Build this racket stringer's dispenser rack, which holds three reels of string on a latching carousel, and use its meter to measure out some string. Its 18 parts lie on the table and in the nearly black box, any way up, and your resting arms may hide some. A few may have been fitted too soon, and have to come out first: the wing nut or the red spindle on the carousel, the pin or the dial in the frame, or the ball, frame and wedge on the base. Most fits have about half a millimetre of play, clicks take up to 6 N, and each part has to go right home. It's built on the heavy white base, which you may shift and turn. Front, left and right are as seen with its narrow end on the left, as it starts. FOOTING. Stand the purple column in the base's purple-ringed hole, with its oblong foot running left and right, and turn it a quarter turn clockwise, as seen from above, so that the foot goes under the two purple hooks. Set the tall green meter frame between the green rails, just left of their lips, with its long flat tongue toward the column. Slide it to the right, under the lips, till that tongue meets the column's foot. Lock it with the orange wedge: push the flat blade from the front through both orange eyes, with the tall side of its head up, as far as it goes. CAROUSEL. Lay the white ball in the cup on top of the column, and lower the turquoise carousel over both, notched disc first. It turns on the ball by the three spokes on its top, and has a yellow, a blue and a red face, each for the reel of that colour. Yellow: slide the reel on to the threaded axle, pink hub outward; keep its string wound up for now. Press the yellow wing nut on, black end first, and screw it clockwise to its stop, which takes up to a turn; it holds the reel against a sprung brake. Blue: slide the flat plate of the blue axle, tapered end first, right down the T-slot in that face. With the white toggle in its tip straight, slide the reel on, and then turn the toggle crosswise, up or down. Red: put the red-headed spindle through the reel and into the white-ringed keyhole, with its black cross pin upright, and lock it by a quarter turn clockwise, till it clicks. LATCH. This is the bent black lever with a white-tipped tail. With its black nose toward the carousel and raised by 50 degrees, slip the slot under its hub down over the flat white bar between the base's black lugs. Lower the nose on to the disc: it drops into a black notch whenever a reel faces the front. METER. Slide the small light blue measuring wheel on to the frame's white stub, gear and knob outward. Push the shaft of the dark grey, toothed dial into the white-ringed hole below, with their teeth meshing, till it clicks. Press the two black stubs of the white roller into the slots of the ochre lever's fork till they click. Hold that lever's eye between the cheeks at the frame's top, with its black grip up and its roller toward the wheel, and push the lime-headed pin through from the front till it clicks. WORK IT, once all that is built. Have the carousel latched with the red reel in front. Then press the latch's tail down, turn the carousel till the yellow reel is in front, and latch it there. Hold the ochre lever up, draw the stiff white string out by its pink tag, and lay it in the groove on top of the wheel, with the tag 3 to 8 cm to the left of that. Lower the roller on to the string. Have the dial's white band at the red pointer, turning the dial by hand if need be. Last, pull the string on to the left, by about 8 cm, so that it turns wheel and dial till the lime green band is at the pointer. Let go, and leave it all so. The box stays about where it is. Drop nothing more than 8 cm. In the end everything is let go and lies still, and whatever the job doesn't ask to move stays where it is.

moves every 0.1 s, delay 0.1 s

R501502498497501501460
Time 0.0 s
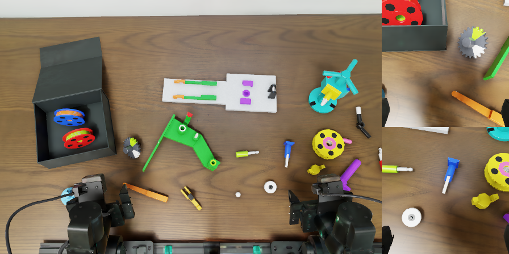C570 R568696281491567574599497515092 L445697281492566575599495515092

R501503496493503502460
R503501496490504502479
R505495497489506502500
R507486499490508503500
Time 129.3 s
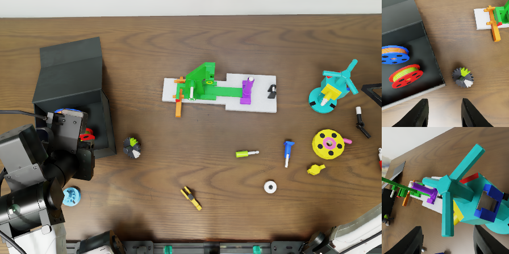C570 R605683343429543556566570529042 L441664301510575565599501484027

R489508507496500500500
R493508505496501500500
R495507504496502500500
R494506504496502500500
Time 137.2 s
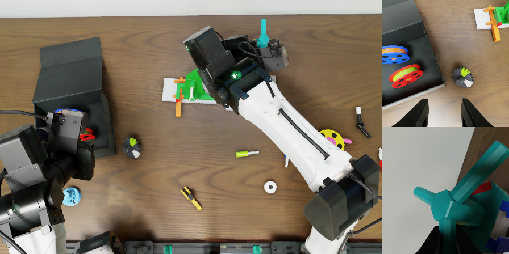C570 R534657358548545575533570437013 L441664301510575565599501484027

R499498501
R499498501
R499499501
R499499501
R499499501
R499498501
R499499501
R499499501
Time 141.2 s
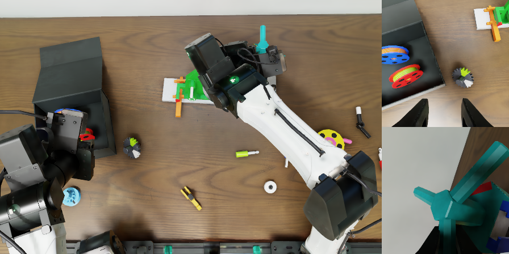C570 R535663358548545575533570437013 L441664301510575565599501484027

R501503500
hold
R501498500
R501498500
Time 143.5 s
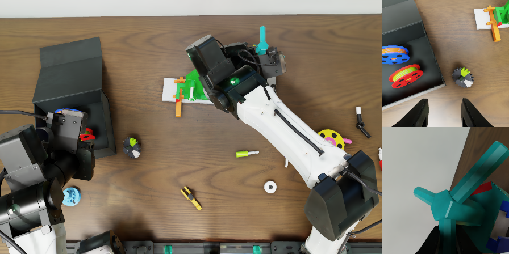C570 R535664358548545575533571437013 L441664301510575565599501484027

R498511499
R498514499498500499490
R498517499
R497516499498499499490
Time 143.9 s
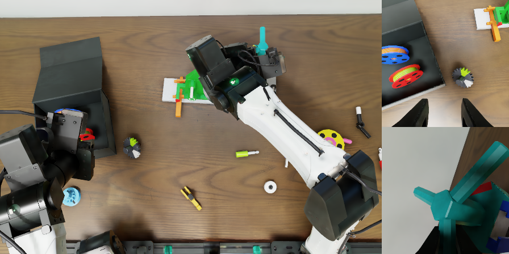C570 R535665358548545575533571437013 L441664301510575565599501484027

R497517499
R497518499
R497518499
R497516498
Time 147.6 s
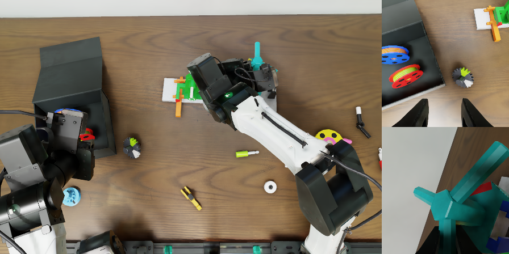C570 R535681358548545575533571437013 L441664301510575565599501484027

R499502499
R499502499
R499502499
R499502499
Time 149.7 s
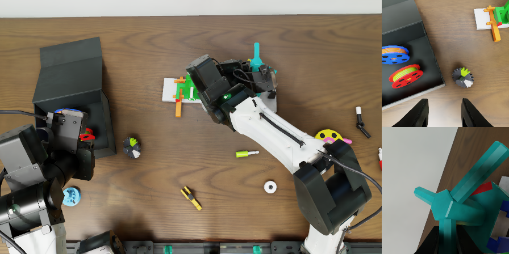C570 R534681358548544576533571438014 L441664301510575565599501484027

R502490502
R502490501
R502490501
R500493501
R499496500501500500500
R498499499500499500500
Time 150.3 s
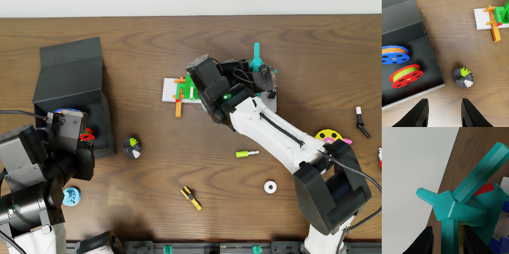C570 R534680358549543576533572438025 L441664301510575565599501484027

R498502499499499500500
R497503498
R497503498
R497503498
R498503499
R497503498
R497503498
R498503499
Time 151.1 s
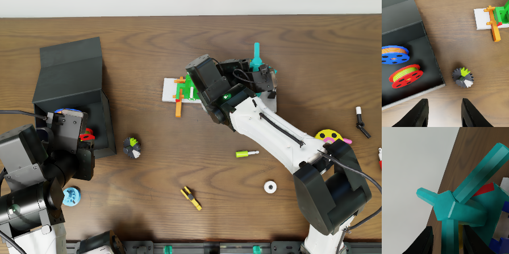C570 R534680358549543576533572438025 L441664301510575565599501484027

R499503499
R500503499
R500502499
hold
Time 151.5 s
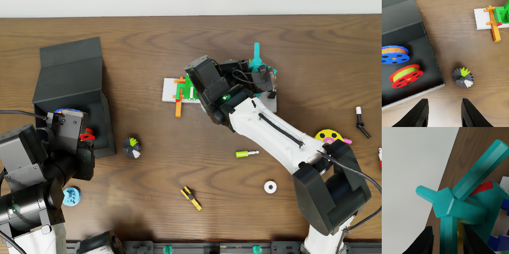C570 R534681358548543576533571438025 L441664301510575565599501484027

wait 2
R494481494504501502500
R489461489508502503500
R487442487509503504500
R489424489509504506500
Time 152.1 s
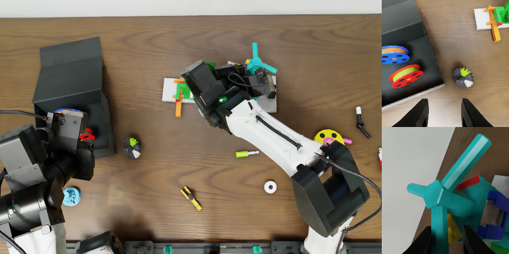C570 R532681354549545575536567436025 L441664301510575565599501484027

R508431502507508509500
R525449513504511510500
R537469519499513509500
R531482518499510508500
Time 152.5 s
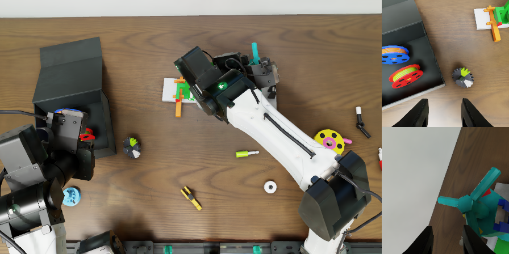C570 R534665353552548571531567432025 L441664301510575565599501484027

R529494518498509508500
R531502516495508507500
R538502518494510507500
R530499516496508506500
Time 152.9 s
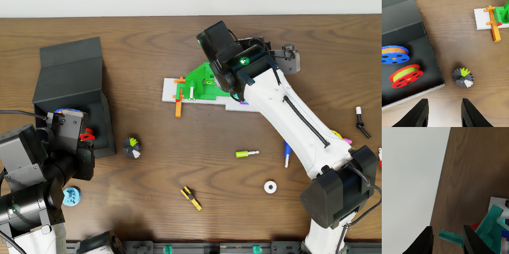C570 R546663357557555562519564425025 L441664301510575565599501484027

R530500513497507507513
R533503511496508507513
R541504511495510507507
R531502511497508506500
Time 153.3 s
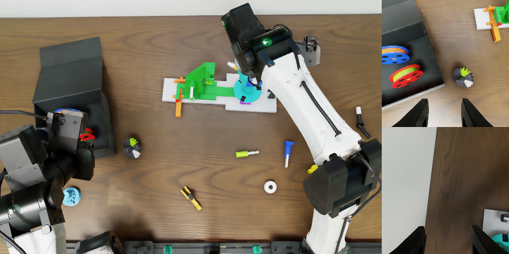C570 R555664359558561554511560421037 L441664301510575565599501484027

R529505509497507507500
R532506506496508508500
R540507505495510509500
R532505506498508507500
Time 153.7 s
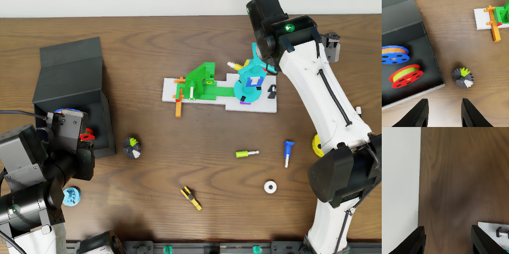C570 R568667360559569542498553415038 L441664301510575565599501484027

R529508503498508507500
R530512499496508508500
R537516497494510509500
R541518495494512510500
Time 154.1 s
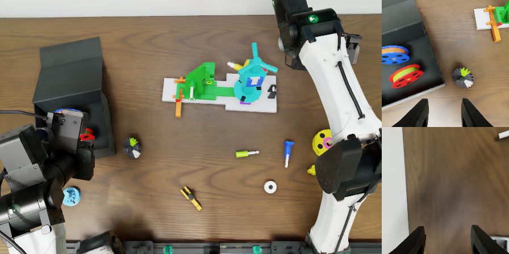C570 R578671359558575532487547413038 L441664301510575565599501484027

R538519493494512510500
R534518493495512510500
R533519492496512511500
R533520490497512511500
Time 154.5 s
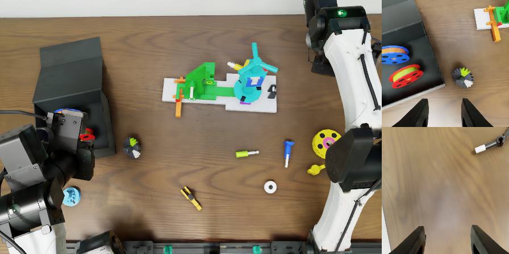C570 R590677356555582518474537411038 L441664301510575565599501484027

R532521488496512511500
R532524484495512511500
R532528481495513512500
R530529481495513512500
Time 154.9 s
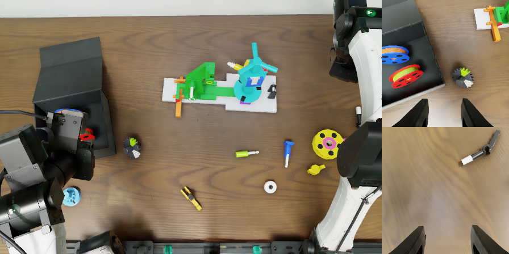C570 R601682352548588508459530414038 L441664301510575565599501484027

R529529480496513512500
R528530479496513512500
R526529478497513512500
R525529478498513512500
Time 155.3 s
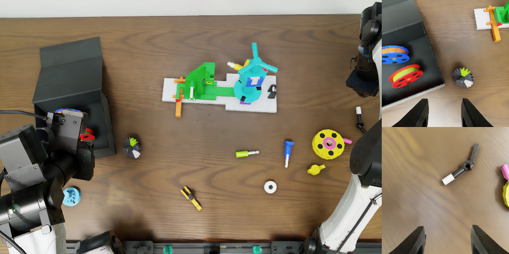C570 R612691343536593495443518420038 L441664301510575565599501484027

R524530476498514512500
R522529476499513512500
R519531476500513512500
R515531478500512511500
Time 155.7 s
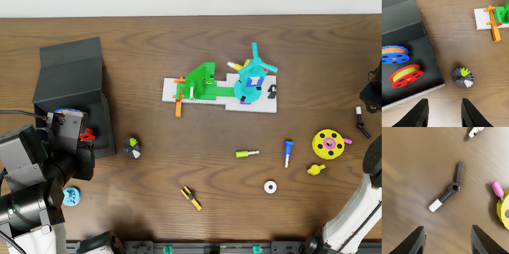C570 R619698336526596489432510427038 L441664301510575565599501484027

R512527480500510509500
R510521484501509508500
R506514490501506505500
R505513495501504503500
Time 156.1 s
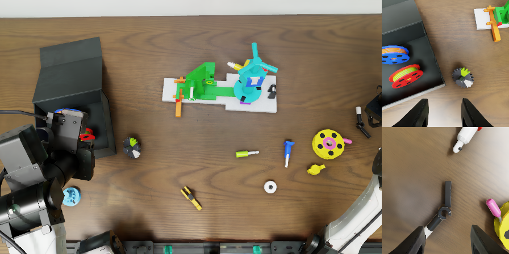C570 R624708328514598485423501436038 L441664301510575565599501484027

R503514498501503502500
R504514497501503502500
R504514496501503501500
R505514496
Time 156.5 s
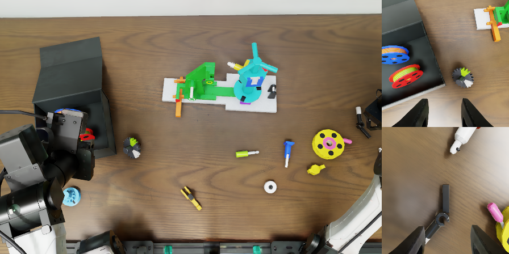C570 R624710327512598486423501437038 L441664301510575565599501484027

R504512496
R505511496
R505511496
R505509497
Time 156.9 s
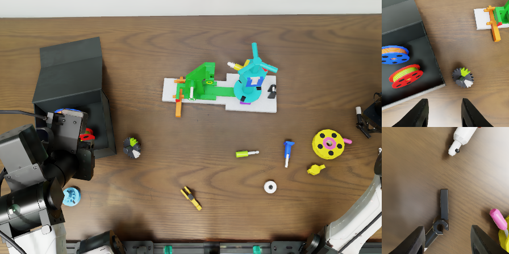C570 R624714327512598486422501437038 L441664301510575565599501484027

R505506498
R505504499
R505504498
R505504498
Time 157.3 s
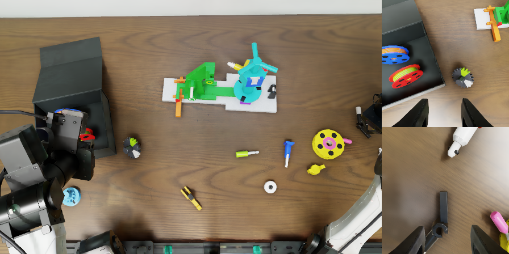C570 R624715326512598486422501437038 L441664301510575565599501484027

R504504498
R501504499
R500503500
hold
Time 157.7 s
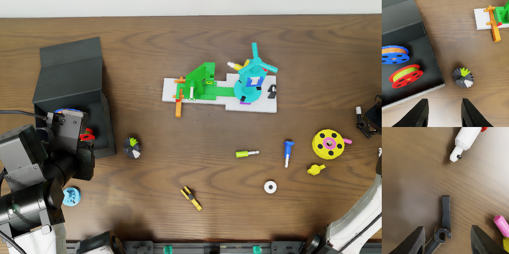C570 R625716326512598486421501438038 L441664301510575565599501484027

hold
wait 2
R501506500
R502512499501500501500
R502515498
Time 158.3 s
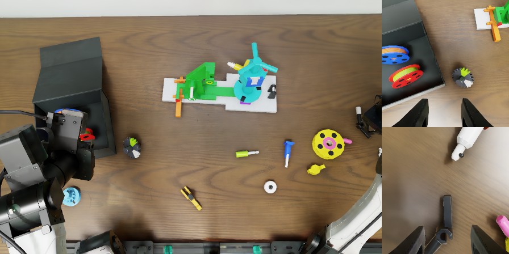C570 R625717326512598487421501438038 L441664301510575565599501484027

R501510497
R500508498
R500507500
R501508499
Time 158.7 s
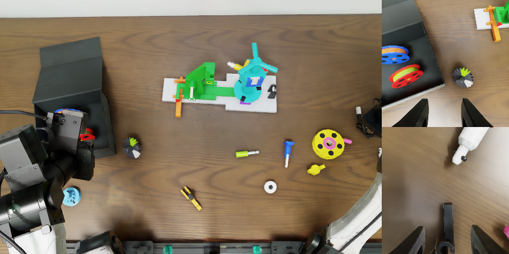C570 R626721326511599487420501439038 L441664301510575565599501484027

R501509499500499501500
R501509499
R500507499
R499504499
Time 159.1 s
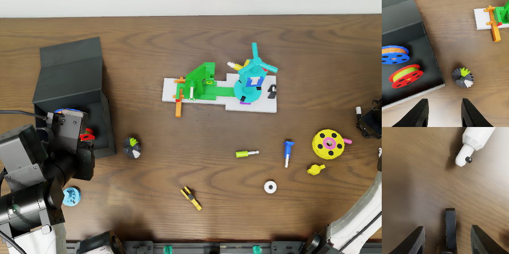C570 R626724326511599488420501440038 L441664301510575565599501484027

hold
hold
hold
R500503499
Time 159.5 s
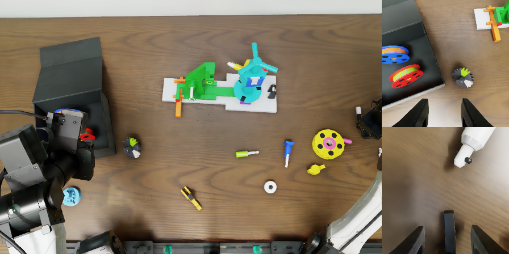C570 R626724325510599487420501440038 L441664301510575565599501484027

R501506499
R501508498
R501509498
R500506498
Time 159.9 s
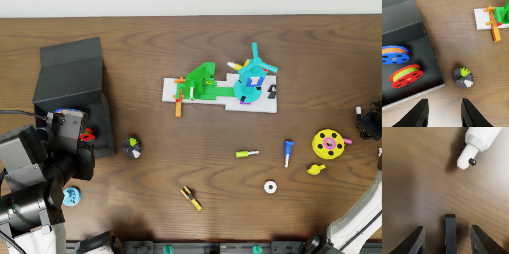C570 R627726326510599488421501439038 L441664301510575565599501484027

R500503499
hold
hold
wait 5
R500502499500500501462
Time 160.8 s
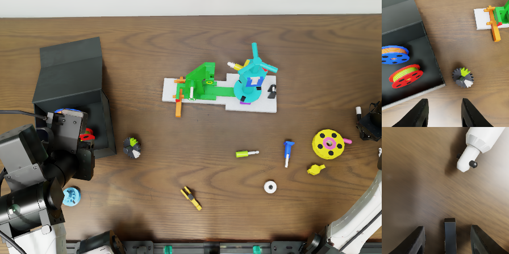C570 R627727325510599488421501439038 L441664301510575565599501484027

R500501499500500501462
R499502499500500501486
R499501499500499501492
R499501498499500501492
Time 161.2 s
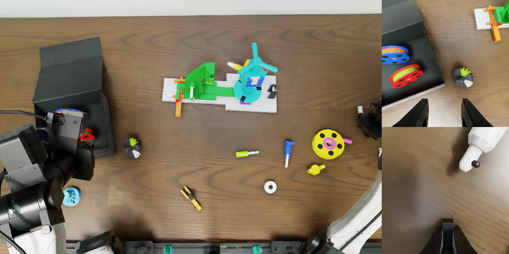C570 R627727325510599488421501439009 L441664301510575565599501484027

R499502498499500501492
R499502499
R499502499
R499501499
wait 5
R502488505502500499492 L503493502503502500505
R505474509504500498492 L507486503505505501505
R508460515507500496492 L509479505507507502500
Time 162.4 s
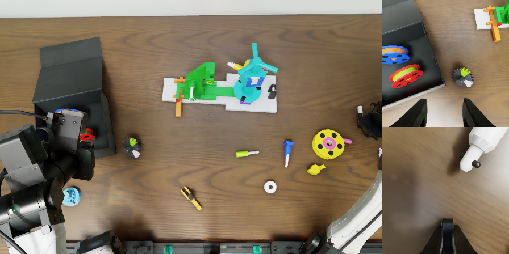C570 R627727325510599487421500439008 L441664301510575565599501484030

R511459519509500495492 L508478505507507502500
R498455522510493497492 L512489504506509501500
R483453521509486500492 L516502502503511500500
R482456520508486500492 L515506502502510500500
